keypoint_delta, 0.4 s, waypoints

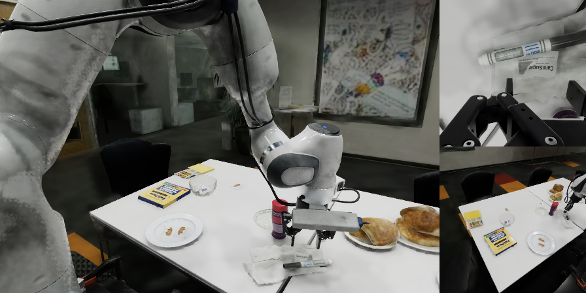R 220 459 597, 0 98 19, -99 -4 17, 64. Camera 509, -1 28 96, 100 3 0

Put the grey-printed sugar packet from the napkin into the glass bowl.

R496540482500494529508496520
